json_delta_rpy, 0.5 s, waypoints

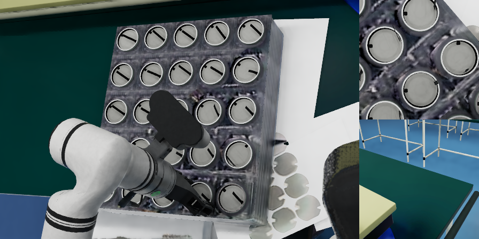R 430 -317 200, 79 23 -58, 28 -96 1, 62. L 236 311 93, 0 0 -100, -87 -49 0, 47. Camera -5 1 936, 39 32 -87, -20 -89 -42

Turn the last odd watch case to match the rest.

{"left": {"position": {"x": 9.7, "y": -16.9, "z": 33.8}, "rotation": {"roll": 0.3, "pitch": 0.3, "yaw": -3.0}, "grip": 1.00}}
